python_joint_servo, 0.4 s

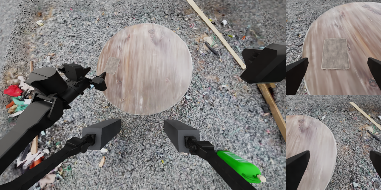R joints 0 81 109 -68 0 -1, 349 -330 298, 77 0 -63, 1 -100 1, 86. L joints -17 79 54 -8 2 -2, 399 199 102, 79 -28 -54, -31 -95 4, 86. Camera 225 -53 481, 14 5 -99, 0 -100 -5
right.servo_j([0.003, 1.406, 1.898, -1.180, -0.002, -0.012])
right.gripper.move(0.086)
left.servo_j([-0.304, 1.382, 0.948, -0.138, 0.031, -0.030])
left.gripper.move(0.086)

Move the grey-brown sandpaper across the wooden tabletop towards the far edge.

finish()
